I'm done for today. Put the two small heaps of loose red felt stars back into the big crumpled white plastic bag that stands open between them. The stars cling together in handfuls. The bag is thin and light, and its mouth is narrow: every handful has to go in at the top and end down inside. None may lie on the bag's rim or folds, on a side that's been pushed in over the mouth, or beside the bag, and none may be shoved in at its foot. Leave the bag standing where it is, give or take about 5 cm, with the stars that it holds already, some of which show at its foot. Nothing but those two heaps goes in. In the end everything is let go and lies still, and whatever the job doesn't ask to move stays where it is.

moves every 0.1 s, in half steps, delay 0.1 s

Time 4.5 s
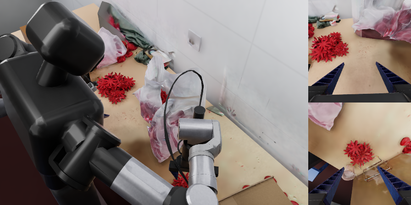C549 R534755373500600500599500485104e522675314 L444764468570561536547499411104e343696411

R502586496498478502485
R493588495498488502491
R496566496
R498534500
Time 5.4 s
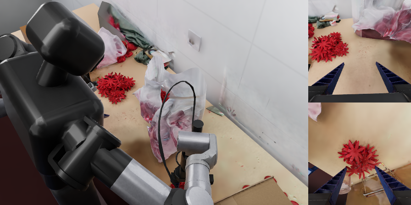C549 R535772372500600499600500494089e520682316 L444764468570561536547499411104e343696411

R498514502
R498514500
R498514500
R498514500
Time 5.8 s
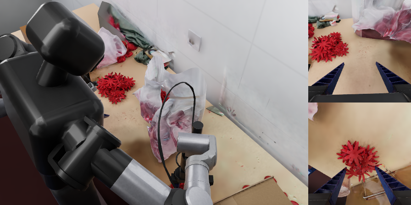C549 R535774372500600499600500494089e520684317 L444764468570561536547499411104e343696411

R498514502
R498514502
R498512500
R498512500
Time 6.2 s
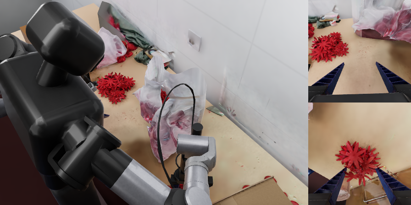C549 R535776372500600499600500494089e519685317 L444764468570561536547499411104e343696411

R498514502
R498514502
R498514500
R498514500
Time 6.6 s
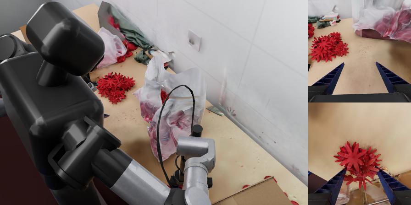C549 R535779372500600499600500494089e519686318 L444764468570561536547499411104e343696411

R498514500
R500514502
R498514502
R498514500
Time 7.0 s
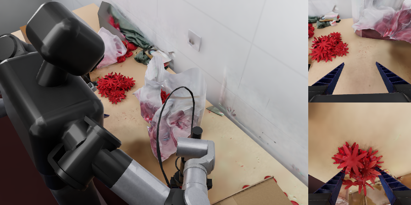C549 R535782372500600499600500494089e518687318 L444764468570561536547499411104e343696411

R498514500
R498514500
R498512502
R496508500500500502460
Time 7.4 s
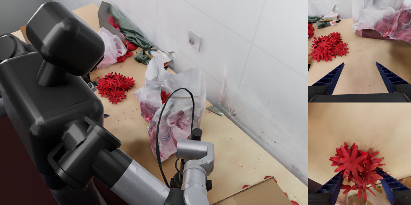C549 R535784372500600499600500494088e518689319 L444764468570561536547499411104e343696411

R496504500500500502460
R500500500500500500460
R500500500500500500460
R500500500500500500460
